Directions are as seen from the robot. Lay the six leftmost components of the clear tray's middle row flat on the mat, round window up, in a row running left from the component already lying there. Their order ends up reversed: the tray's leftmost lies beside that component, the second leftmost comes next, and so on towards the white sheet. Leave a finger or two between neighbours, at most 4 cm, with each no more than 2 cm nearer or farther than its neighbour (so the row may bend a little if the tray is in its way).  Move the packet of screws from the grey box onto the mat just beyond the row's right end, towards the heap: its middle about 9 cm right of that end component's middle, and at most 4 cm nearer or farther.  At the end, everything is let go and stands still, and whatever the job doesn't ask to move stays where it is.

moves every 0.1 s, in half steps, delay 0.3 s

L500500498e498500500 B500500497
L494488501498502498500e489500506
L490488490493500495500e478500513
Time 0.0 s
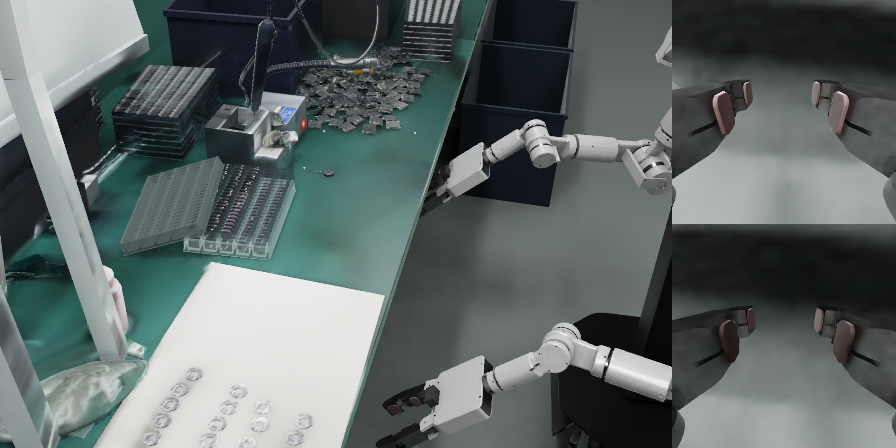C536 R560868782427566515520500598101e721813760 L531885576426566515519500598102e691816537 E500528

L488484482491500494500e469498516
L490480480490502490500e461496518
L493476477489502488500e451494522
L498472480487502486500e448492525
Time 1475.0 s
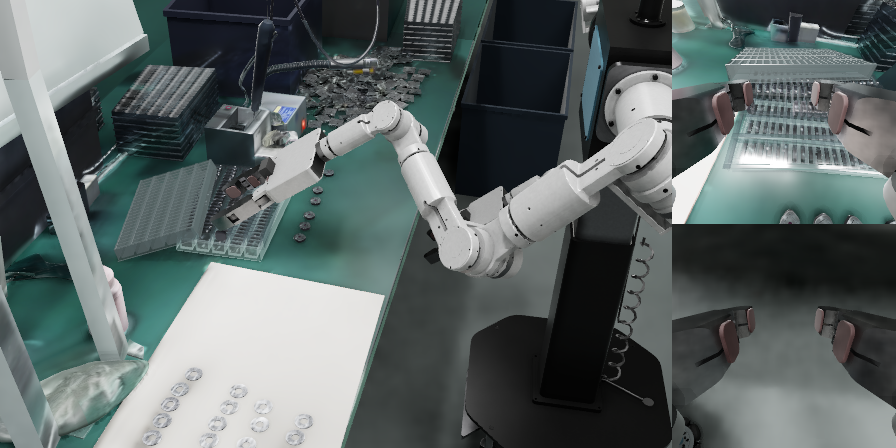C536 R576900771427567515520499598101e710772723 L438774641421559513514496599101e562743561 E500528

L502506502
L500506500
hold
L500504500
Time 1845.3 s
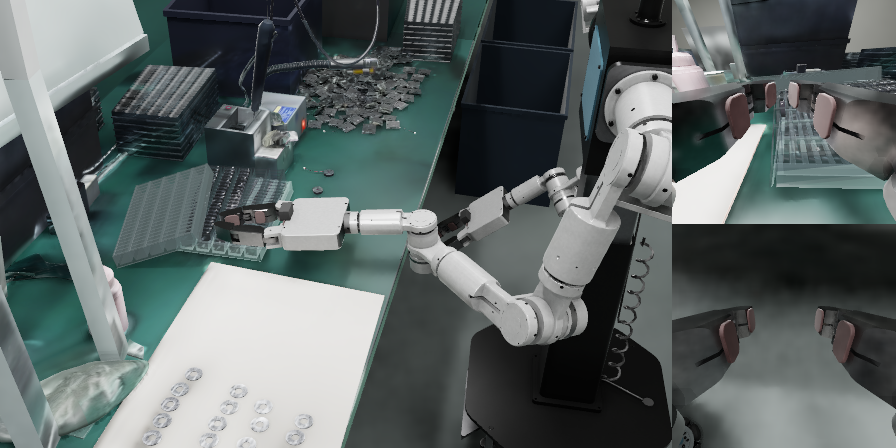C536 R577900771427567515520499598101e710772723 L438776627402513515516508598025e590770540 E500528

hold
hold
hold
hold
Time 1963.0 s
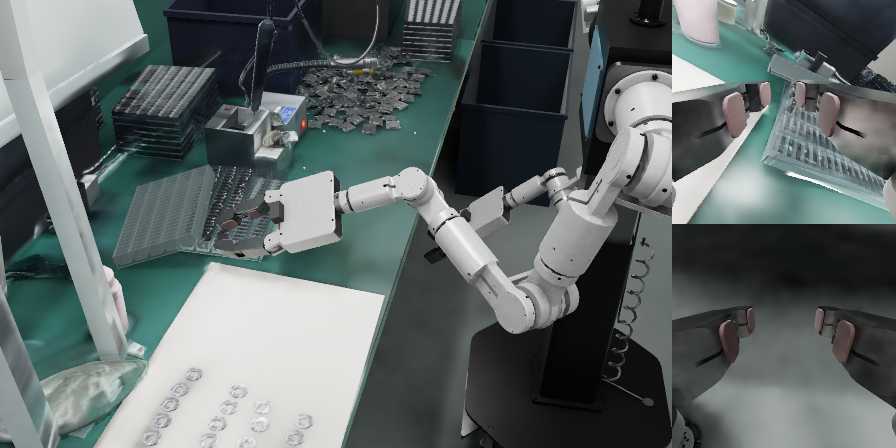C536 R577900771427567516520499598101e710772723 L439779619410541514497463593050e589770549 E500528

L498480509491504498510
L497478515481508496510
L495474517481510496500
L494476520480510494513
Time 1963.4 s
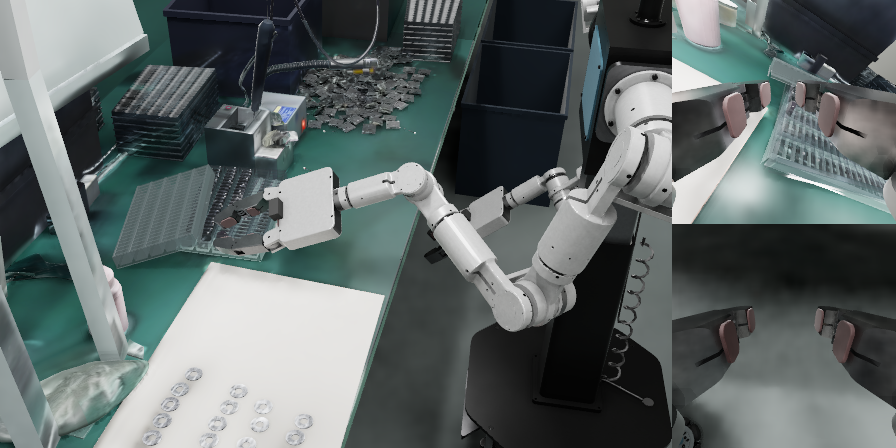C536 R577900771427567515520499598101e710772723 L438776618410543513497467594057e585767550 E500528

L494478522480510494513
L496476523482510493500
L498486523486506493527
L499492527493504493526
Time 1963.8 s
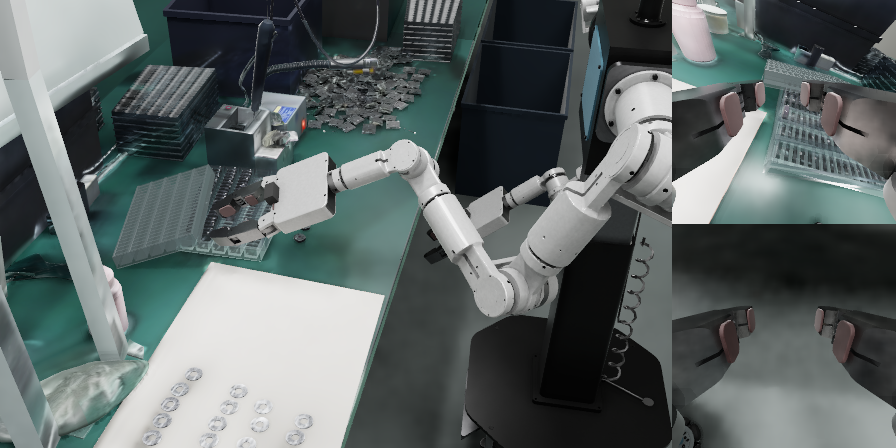C536 R577900771427567515520499598101e710772723 L438771623414549513504481598067e577761553 E500528

L502498528495504493507
L503498524495502493500e470466514
L502498520496502493500e469466508
L500496520497504495500
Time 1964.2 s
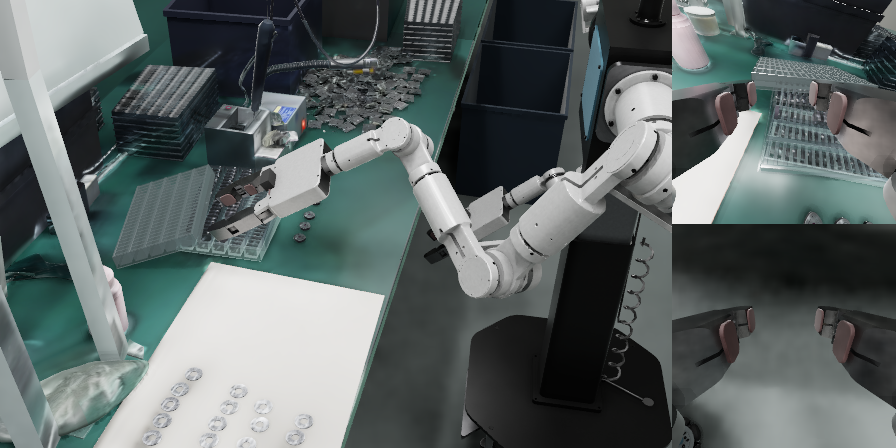C536 R577900771427567515520499598101e710772723 L438770628417555512507488599090e570754558 E500528

L499496516495502495500
L501498514497502495500
L501498514497502495511
L502502512496500493512e476470503
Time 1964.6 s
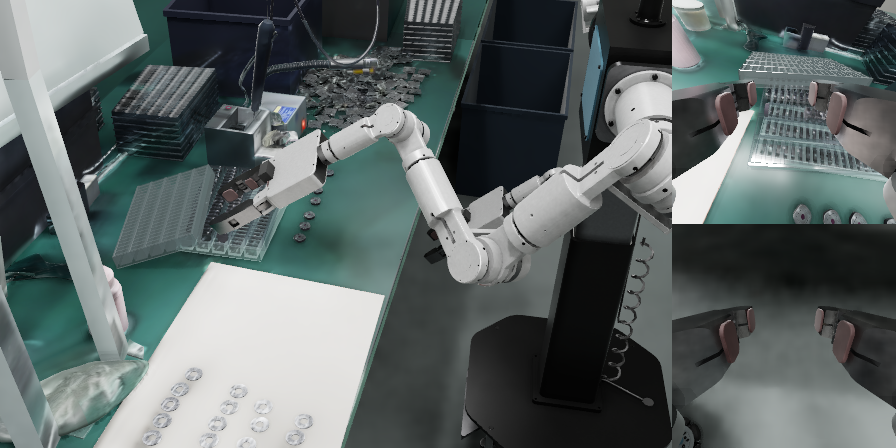C536 R577900771427567515520499598101e710772723 L438770632420559512508492599091e565748561 E500528

L502500512498500492500e475468499
L499498506497502495500
L501500506
L502502508497500496500
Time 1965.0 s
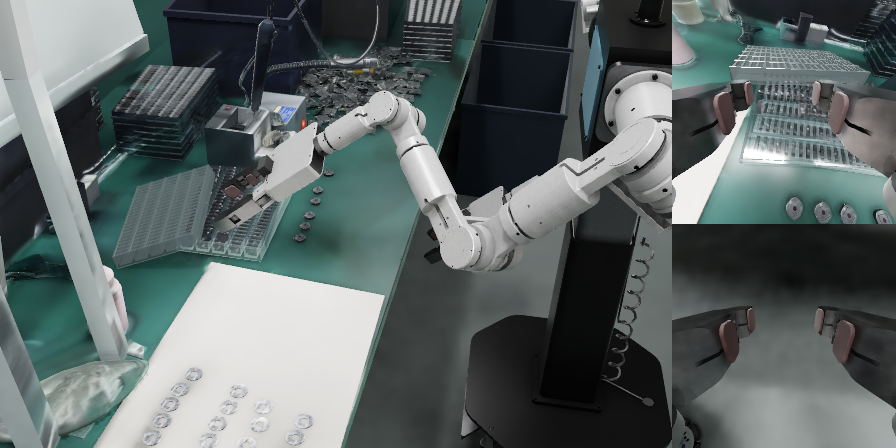C536 R577900771427567515520499598101e710772723 L439771636424564511509493599101e562742564 E500528

L502502508497502495500e482474502
L501498506499502494500e480474494
L499498504
L499498504500500498500
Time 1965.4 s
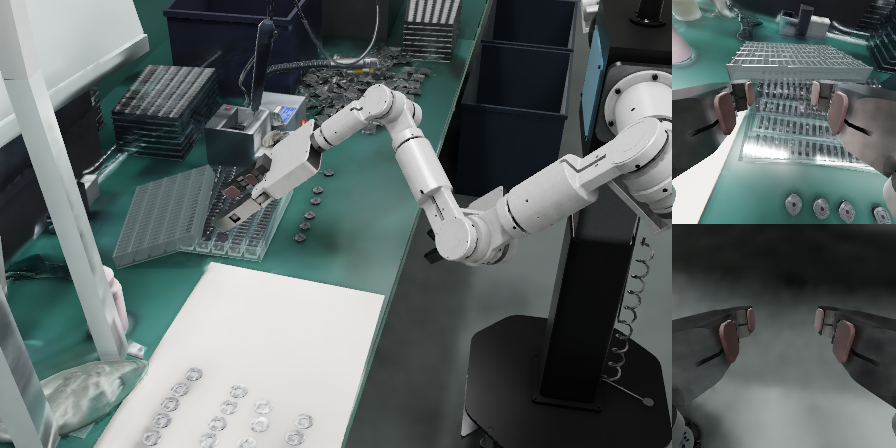C536 R577900771427567515520499598101e710772723 L440771638427567511510494599102e560739564 E500528

L501500504499500496500
L501500506e487478498
L501500506497500496500e485476495
hold
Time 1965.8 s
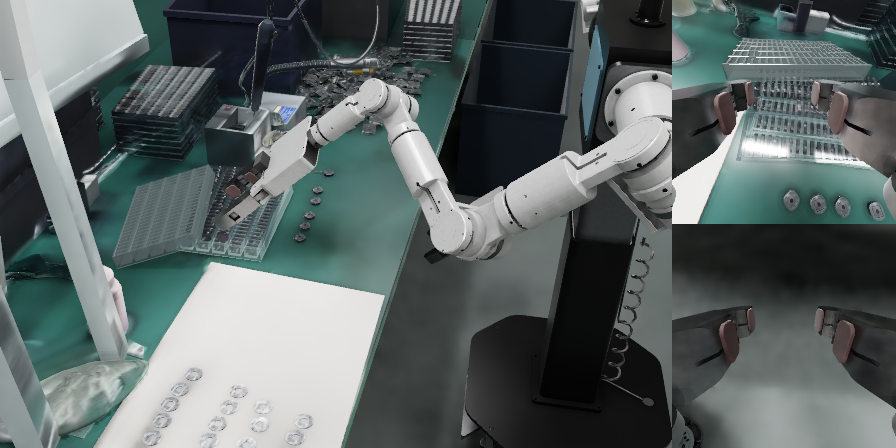C536 R577900771427567515520499598101e710772723 L440772638428569511510495599101e557735564 E500528

L498498500500500498500
L503502504499502496500
L503502504499502494500
L501502504
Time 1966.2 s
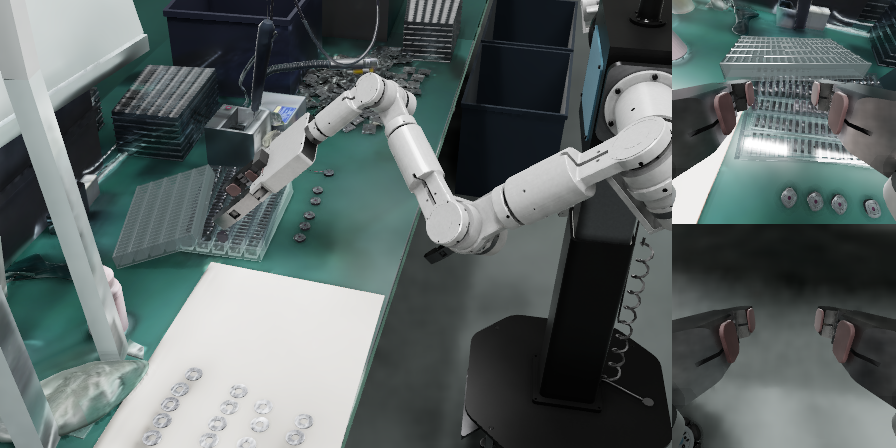C536 R577900771427567515520499598101e710772723 L440772639430571510510496599101e555731565 E500528

L501502504499500496500
Le487476496
Le488482492
hold
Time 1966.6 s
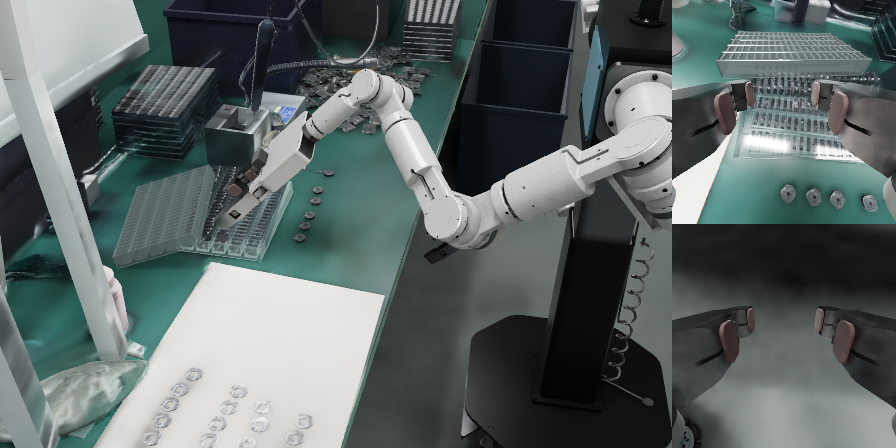C536 R577900771427567515520499598101e710772723 L440773640433573510511496599101e554729566 E500528

hold
hold
L500504498
L497506496
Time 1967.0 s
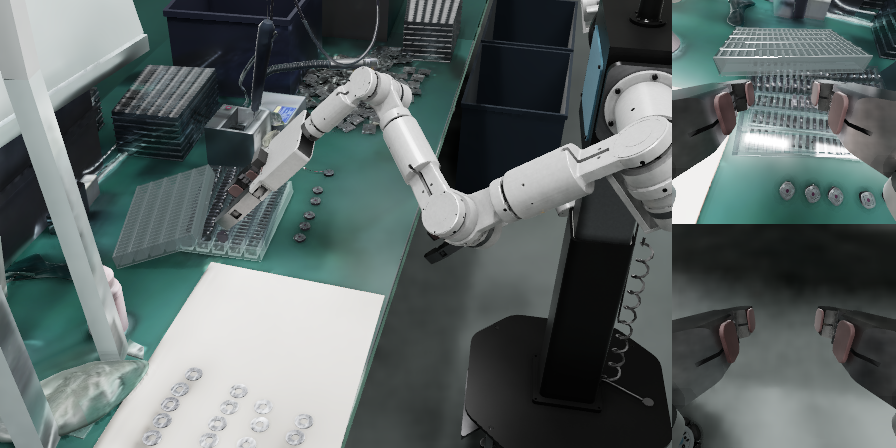C536 R577900771427567515520499598101e710772723 L441773640433574510511496599101e553727565 E500528

L495504497
L498504498
L498504498
L498504498
L499506496
L500506498
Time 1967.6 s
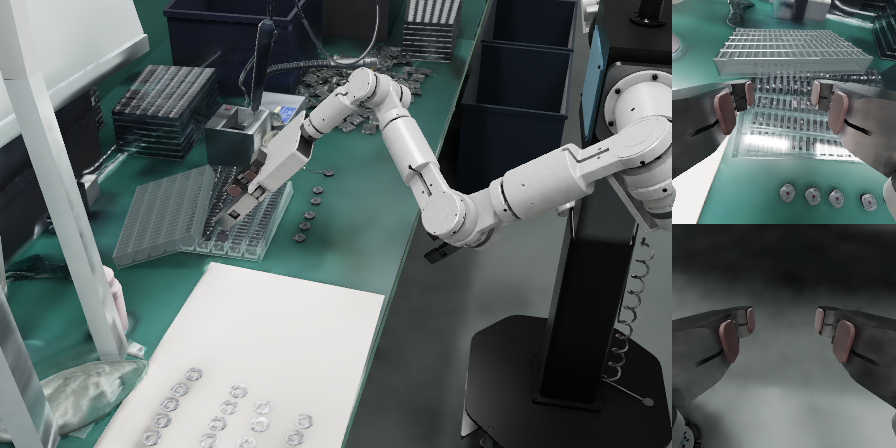C536 R577900771427567515520499598101e710772723 L440773640433574510511496599101e553727565 E500528

L500506500e495494497
L500504500
L500504498
L500506498
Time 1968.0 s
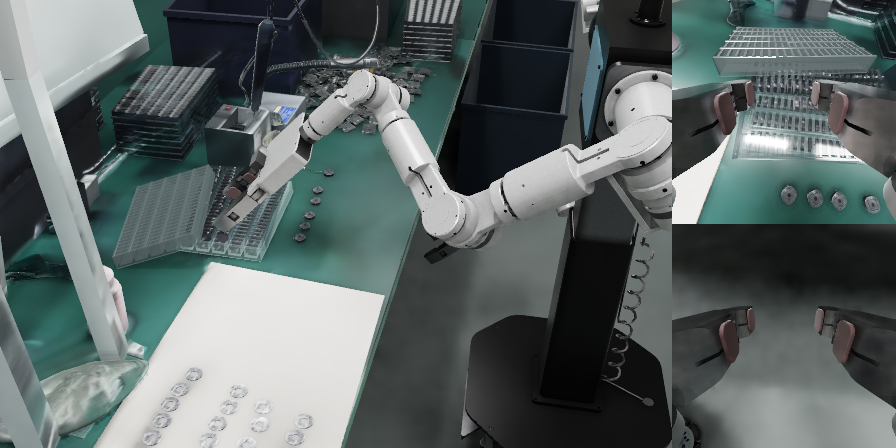C536 R577900771427567515520499598101e710772723 L440774639433574510511496599101e553727564 E500528

L500504498
L500504500
L500506500
L500504500
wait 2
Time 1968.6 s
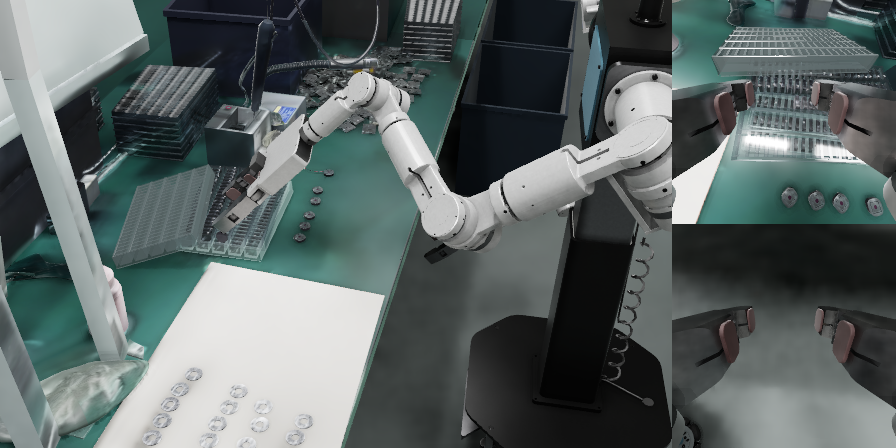C536 R577900771427567515520499598101e710772723 L439775639433573510511496599101e553727564 E500528

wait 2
L498500500
L496498499
L496498499
L498498500
L498498500
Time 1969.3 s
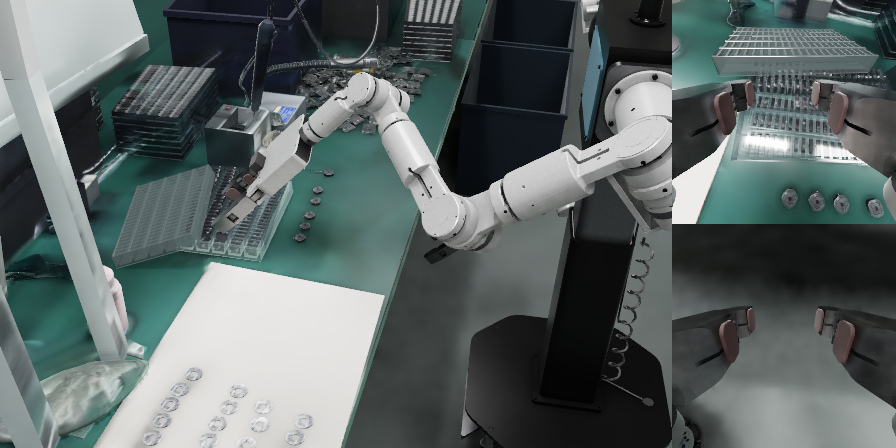C536 R577900771427567515520499598101e710772723 L439775639433573510511496599101e553727564 E500528

L496496501
L496496499
hold
hold
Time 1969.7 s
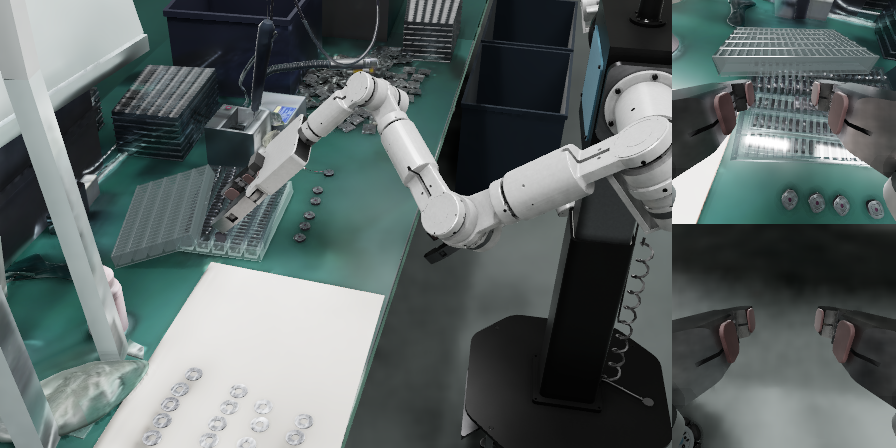C536 R577900771427567515520499598101e710772723 L438775639433574510511496599101e553727564 E500528

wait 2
L500498500
L498496502
L496496501
L496496501
L496496501
L496496501
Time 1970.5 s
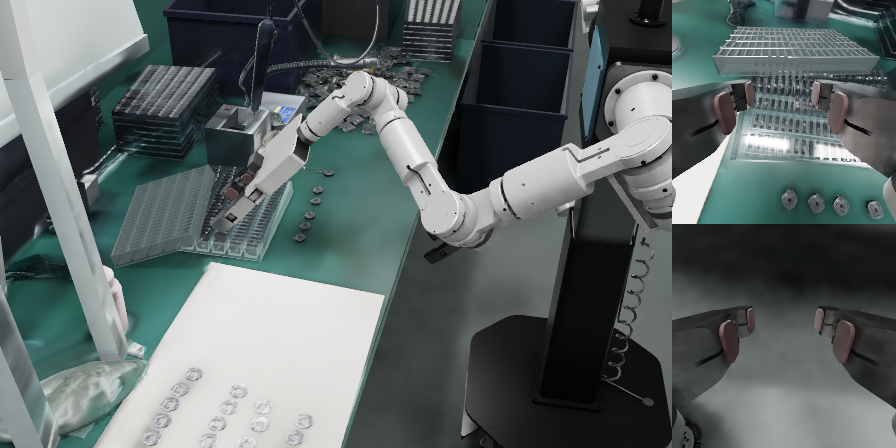C536 R577900771427567515520499598101e710772723 L438775639433574510511496599101e553726564 E500528

hold
hold
hold
hold
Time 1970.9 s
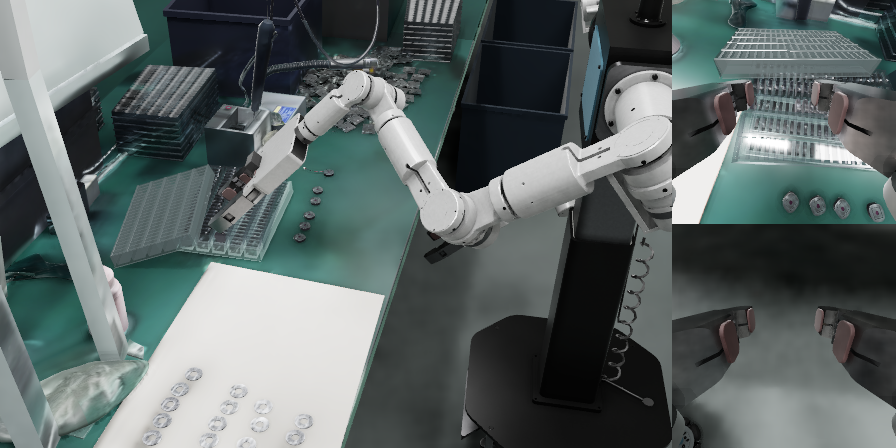C536 R577900771427567515520499598101e710772723 L437774639433574510510497599101e552725564 E500528

L500496500
L500494498
L500492498501500504500
L502492498502500510500
L503492495503500516500
L505498493502500518500
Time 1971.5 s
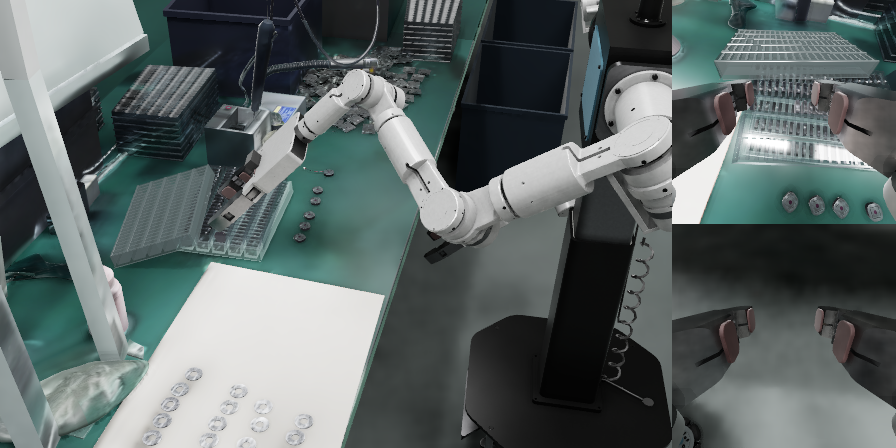C536 R577900771427567515520499598101e710772723 L437772639431572510511496599101e553728563 E500528

L505500495501500516500
L507504495503500514500e531554490
L505504495503500514500e536558495
L505510495501500506500
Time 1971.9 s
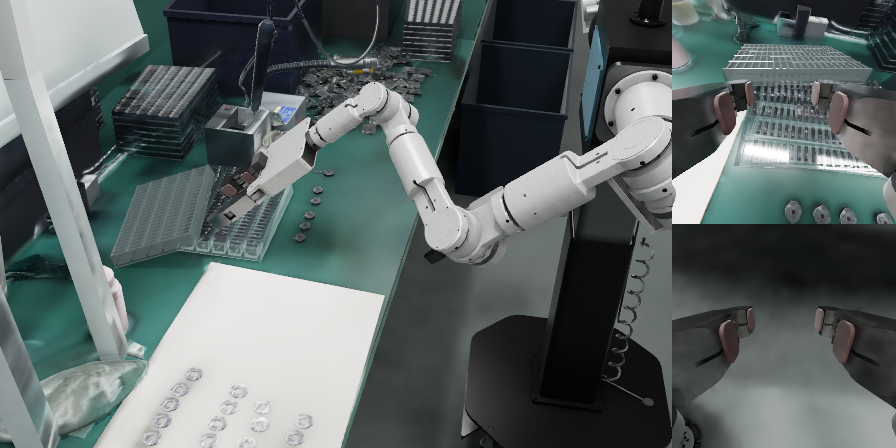C536 R577900771427567515520499598101e710772723 L437771638424564511511496599101e556735559 E500528

L504508497501500506500
L501502496502500508500
L504506497e519524504
L502504498e514516509
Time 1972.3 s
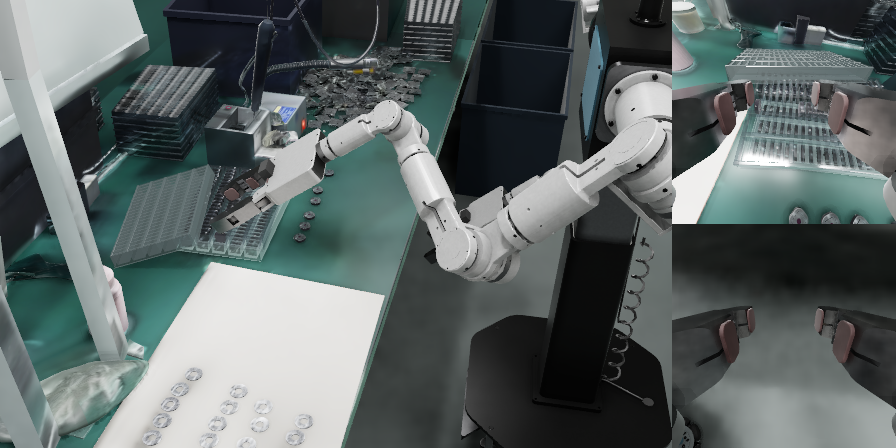C536 R577900771427567515520499598101e710772723 L437771637418557512511496599101e561743557 E500528

hold
hold
hold
L502500502
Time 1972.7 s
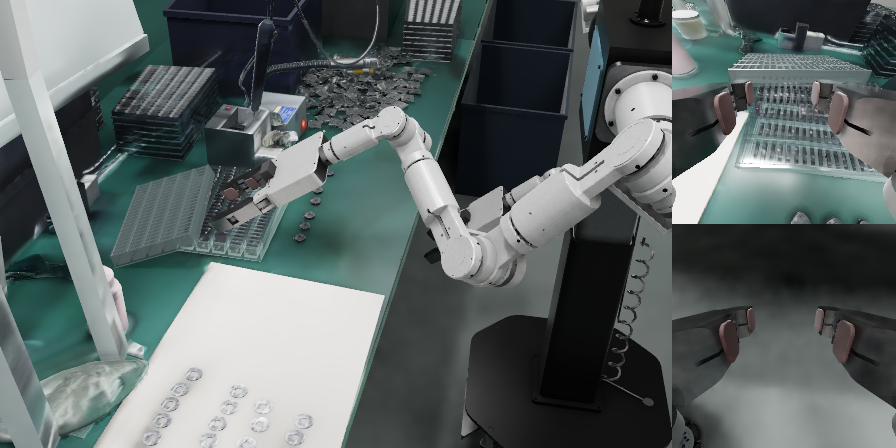C536 R577900771427567515520499598101e710772723 L438772636418556511511496599101e562745557 E500528

L503500504499500496500
L503500505
L503496505499500496500e504498520
L503498504e504500518
L505500505502500498500
L505502503499500496500
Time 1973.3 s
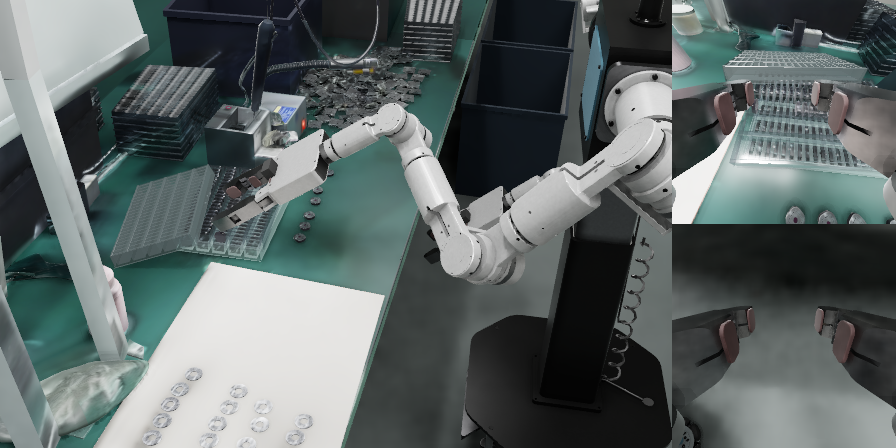C536 R577900771427567515520499598101e710772723 L439772638420558512512496599101e562745559 E500528

L505502503499500494500
L503498504499500494500
L503498504499500494500
hold
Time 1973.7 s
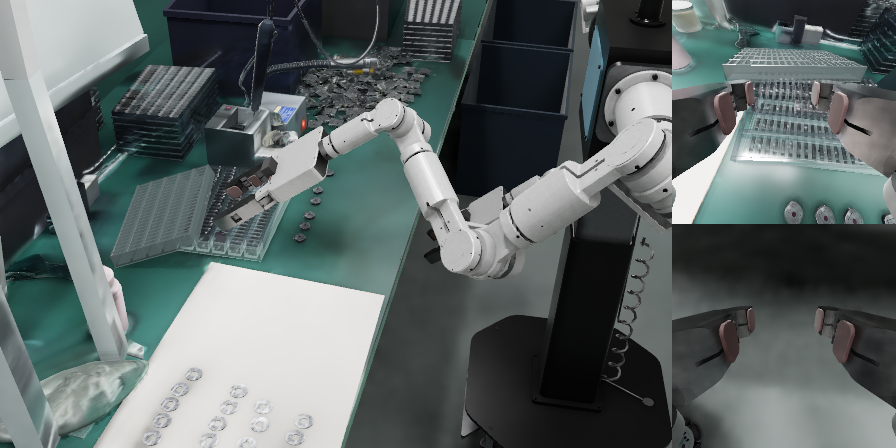C536 R577900771427567515520499598101e710772723 L440772638421561512512496599101e562744561 E500528

L502500502
L504504501
L505504503500500498500
L503504504e492488500
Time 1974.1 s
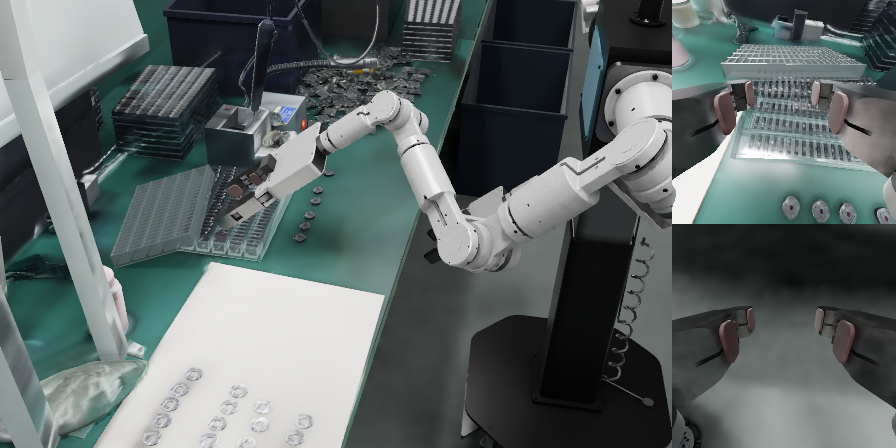C536 R576900771427567515520499598101e710772723 L440772639423563512511496599101e561742563 E500528

Le491490498
hold
hold
hold
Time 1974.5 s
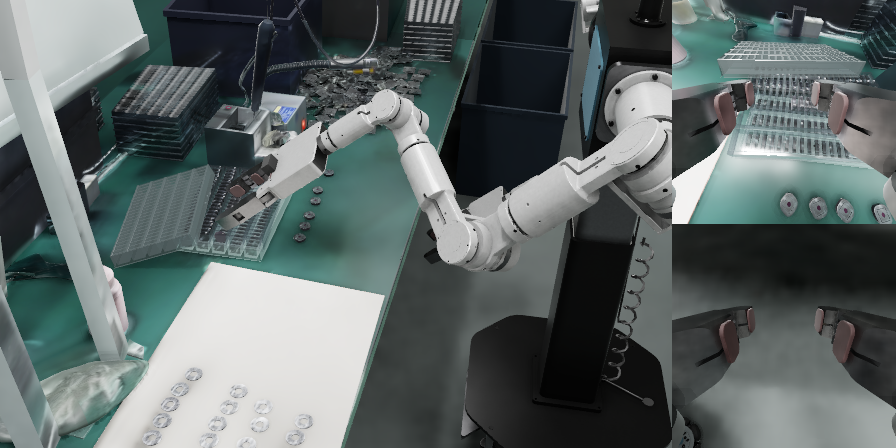C536 R577900771427567515520499598101e710772723 L441773639424564512512496599101e561741563 E500528

L500502498
L497504495
L497504496
L498504498
L498504500
L500504498
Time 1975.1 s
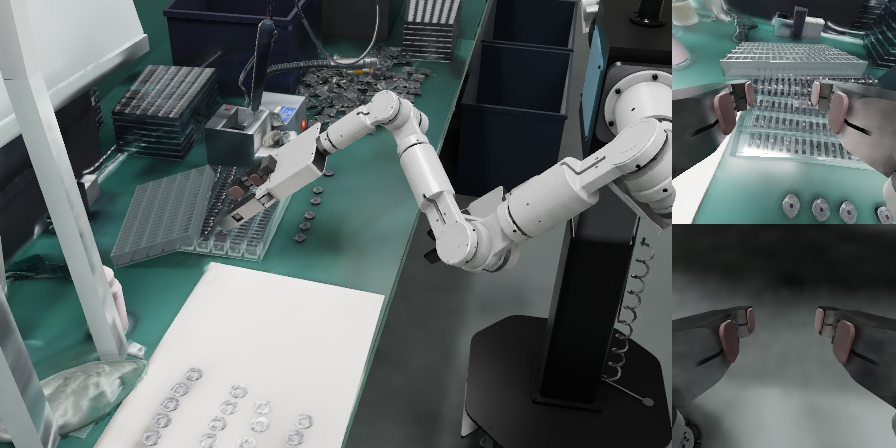C536 R577900771427567515520499598101e710772723 L441773639423563511512496599101e560741562 E500528

L500504500
L500506500
L500504500
L500506500
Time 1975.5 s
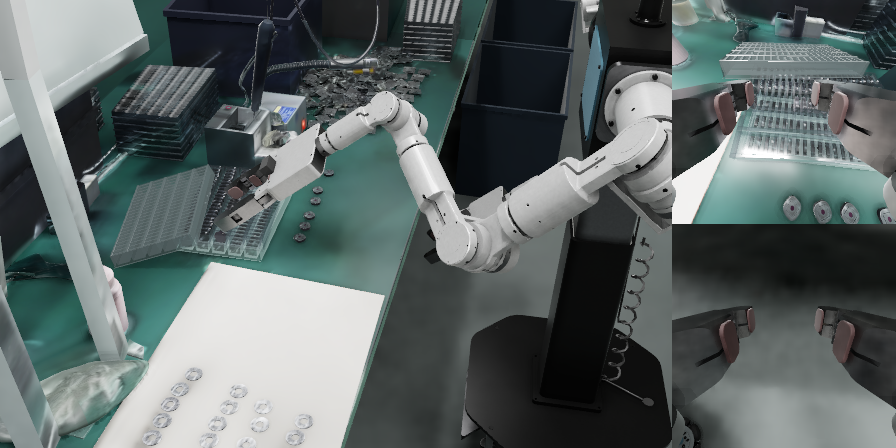C536 R577900771427567515520499598101e710772723 L440773639423563512512496599101e560741562 E500528

L500506500
L500506500
L500504500
L502504500
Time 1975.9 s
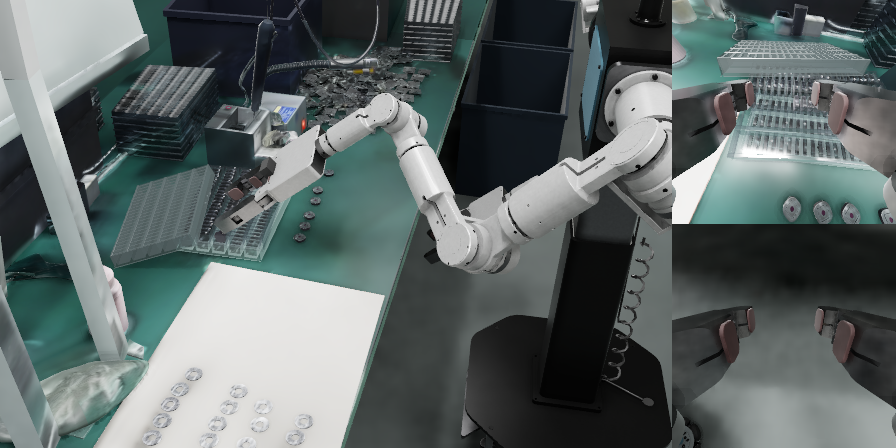C536 R577900771427567515520499598101e710772723 L440775639424564512512496599101e561742562 E500528

L500504500
hold
L500504500
hold
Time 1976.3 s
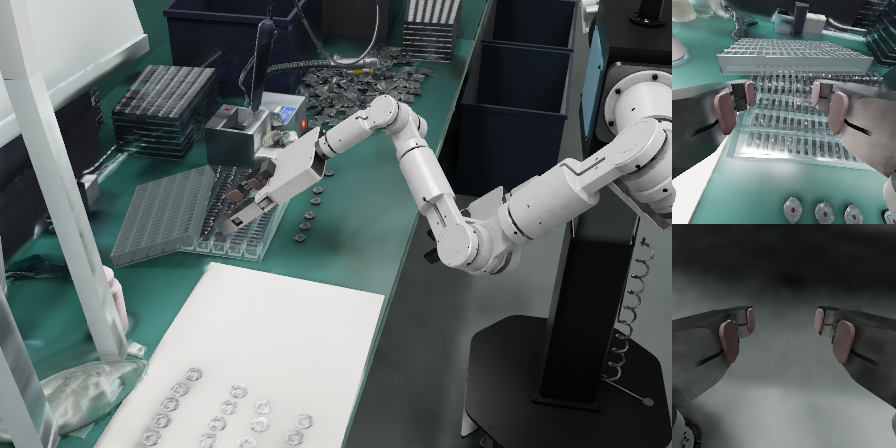C536 R577900771427567515520499598101e710772723 L440775639424564512512496599101e561742561 E500528

hold
hold
hold
L500498500
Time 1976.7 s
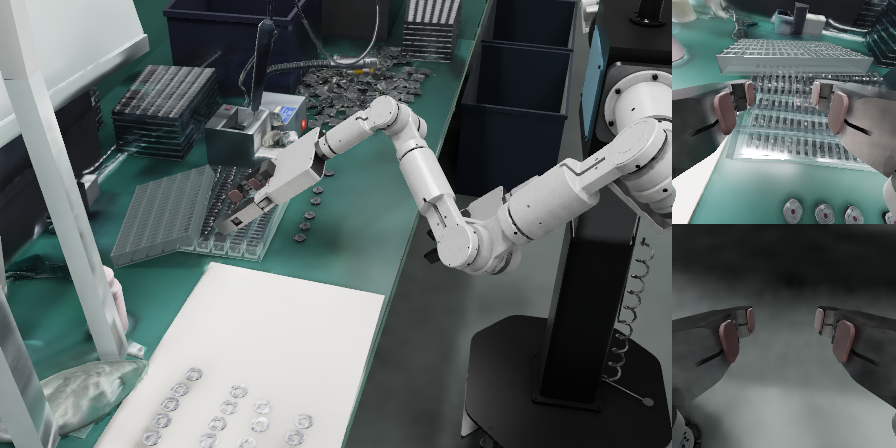C536 R577900771427567515520499598101e710772723 L440775639423563512512496599101e561742562 E500528

L500496500
L498496500
L496494501
L498494502
L498496502
L496498501
L496496501
L496498501
L496498501
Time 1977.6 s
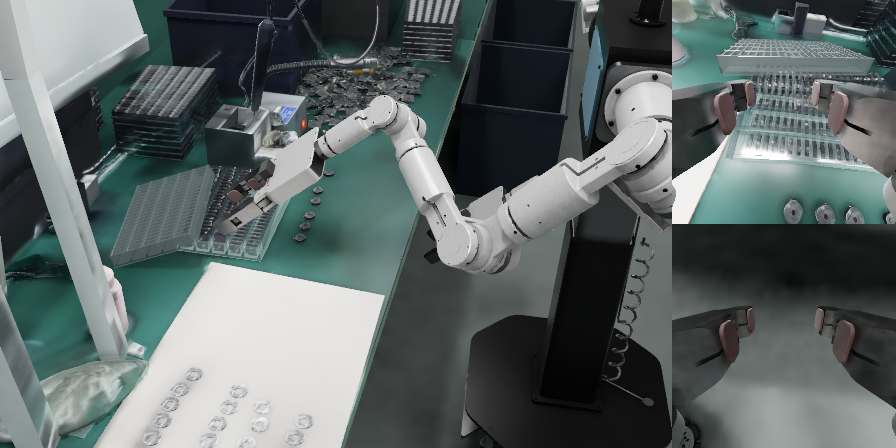C536 R577900771427567515520499598101e710772723 L440775639424564511511496599101e561742562 E500528

hold
hold
hold
hold
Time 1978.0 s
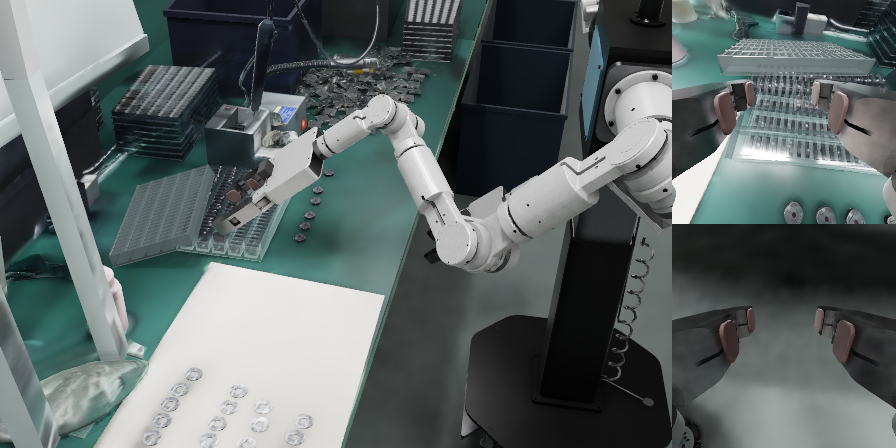C536 R577900771427567515520499598101e710772723 L439775638424564511511496599101e560741562 E500528

hold
L498496500
L496496503
L496498503
L496498501
L496498501
L496498501
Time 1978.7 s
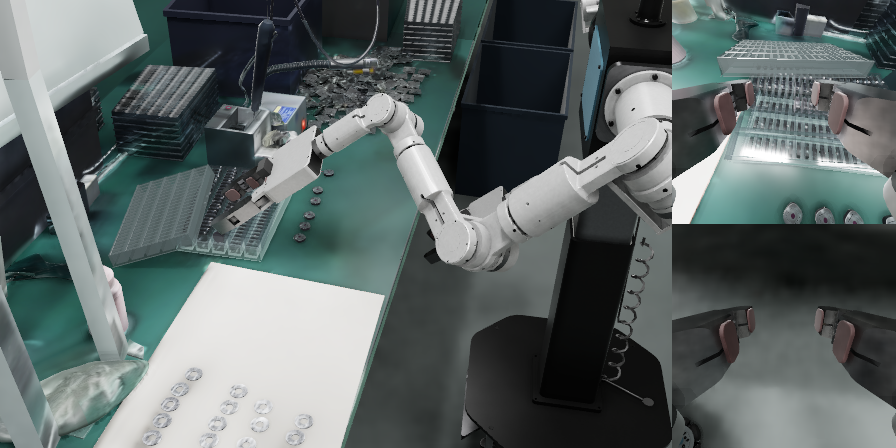C536 R577900771427567515520499598101e710772723 L438775639424564511511496599101e560740562 E500528

hold
hold
hold
hold
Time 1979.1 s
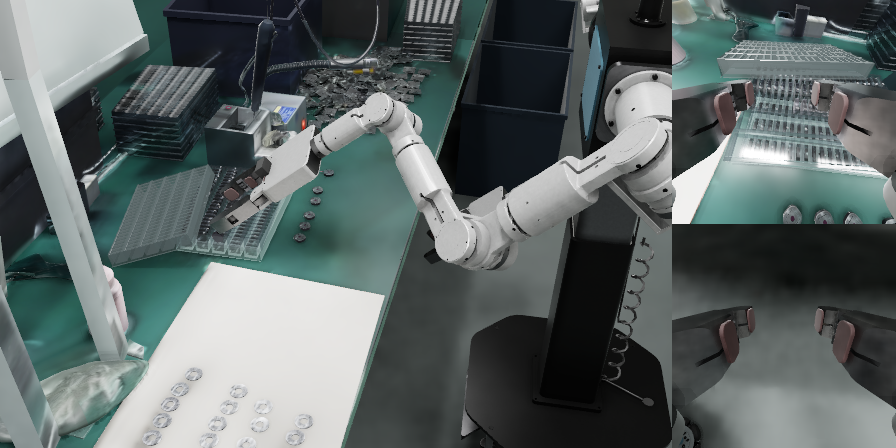C536 R577900771427567515520499598101e710772723 L438774639424564511511496599101e560740562 E500528

L498500500500500502500
L498500500501500506500
L498502500502500512500
L500506500501498514500
L502508500500500508500
L502508502
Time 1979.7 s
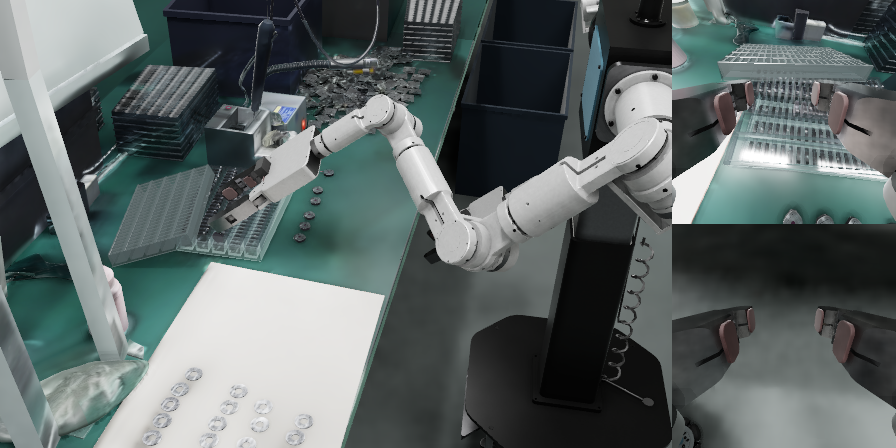C536 R577900771427567515520499598101e710772723 L437774639421560512511496599101e561742562 E500528

L500506498500500502500
L500504500e513516505
L500506500e514514507
L500506502
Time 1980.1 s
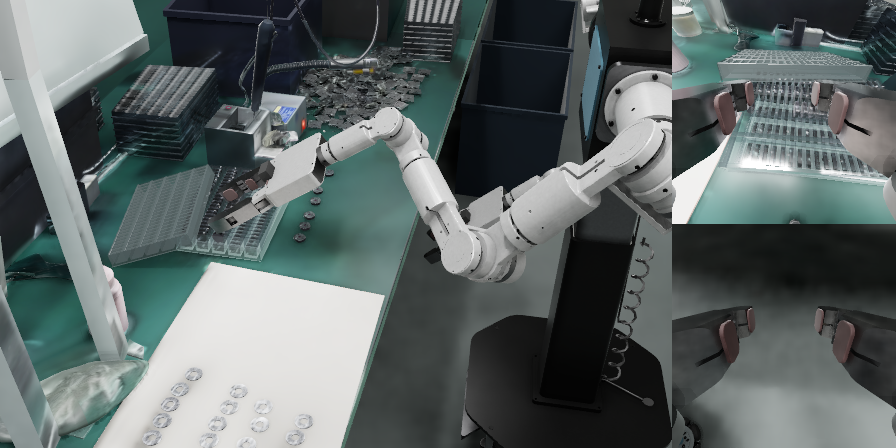C536 R577900771427567515520499598101e710772723 L437775639418556511512497599101e563746560 E500528

L500506500
L500504500
L502504502
L502502502
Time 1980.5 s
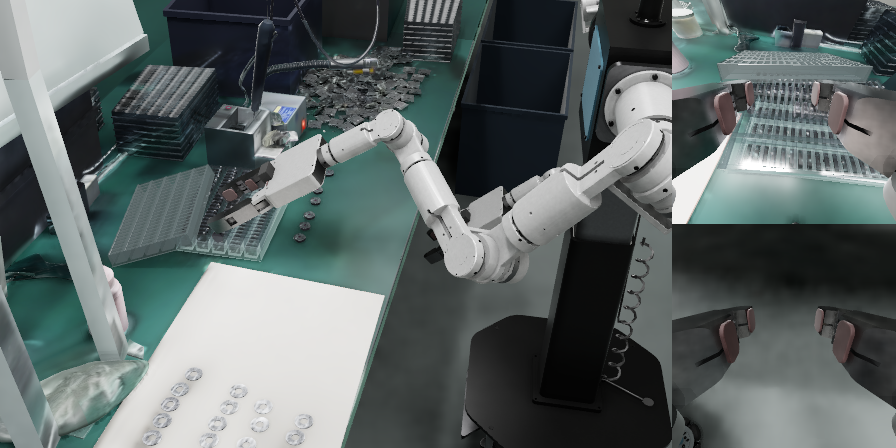C536 R577900771427567515520499598101e710772723 L437775639418555512512497599101e564747560 E500528

hold
hold
L498502502
L496504503
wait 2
L498502502
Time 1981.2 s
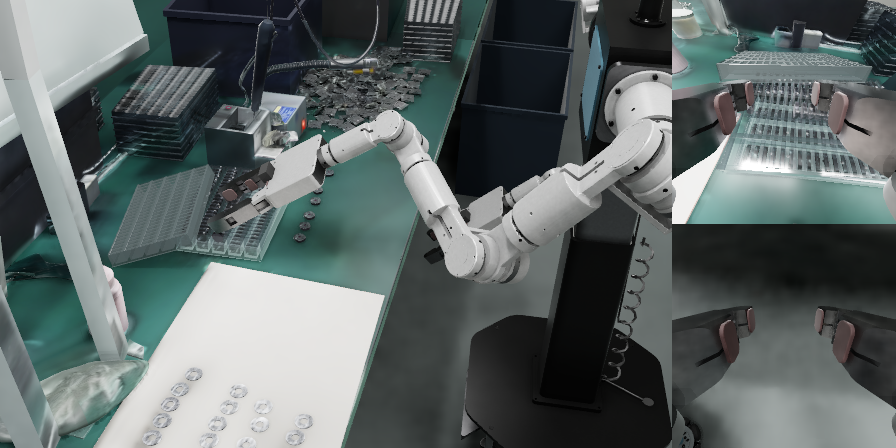C536 R576900771427567515520499598101e710772723 L436775639417555512512497599101e565747560 E500528

L498504500
L498502500
L498502500
L498502500
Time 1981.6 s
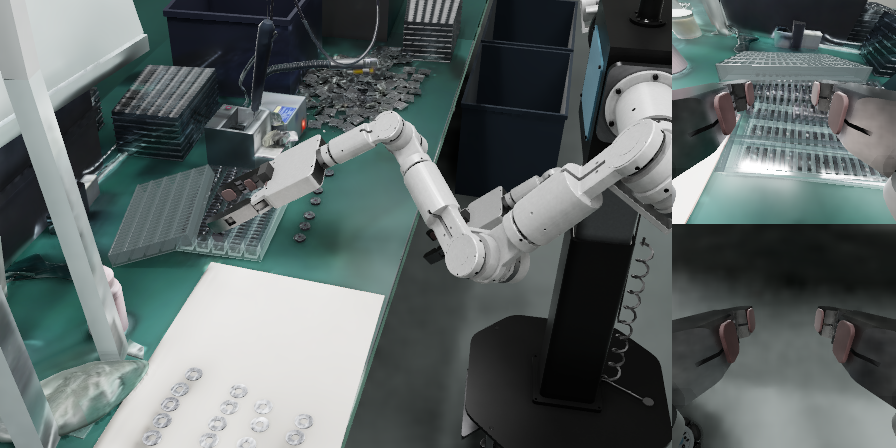C536 R576900771427567515519499598101e710772723 L436775640417555512512497599101e565747560 E500528

L498502500
L498504500
L498504500
L498502500
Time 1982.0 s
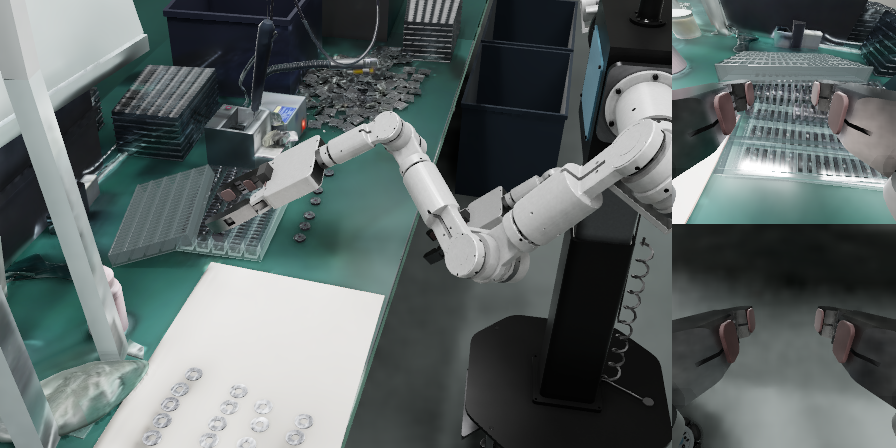C536 R576900771427567515519499598101e710772723 L435775640417555512512497599101e565747561 E500528

hold
hold
hold
L504500499
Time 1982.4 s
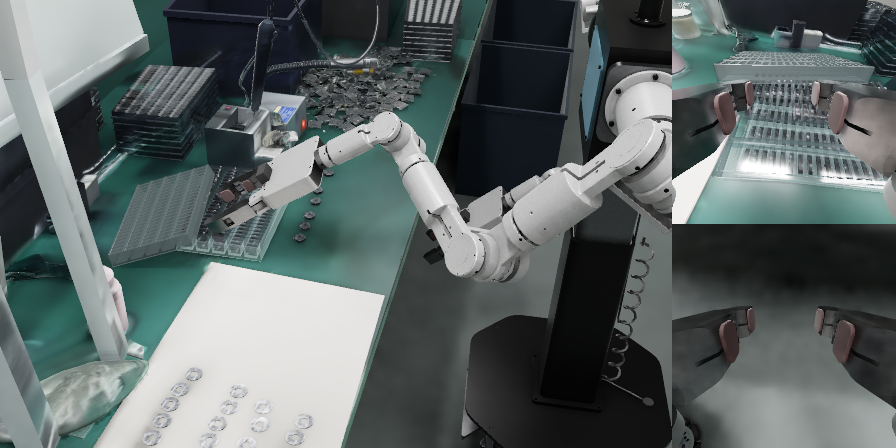C536 R576900771427567515519499598101e710772723 L435775640417555512512497599101e565747561 E500528

hold
hold
L498502500
L496502501
hold
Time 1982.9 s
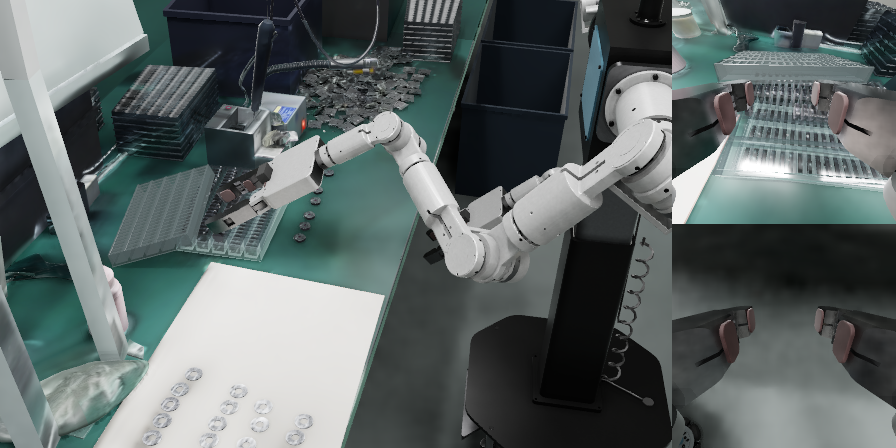C536 R576900771427567515519499598101e710772723 L435775640417555512512497599101e565747561 E500528

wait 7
L502502500
L502502502
L502496502
L500492500
L498490500
L498488502
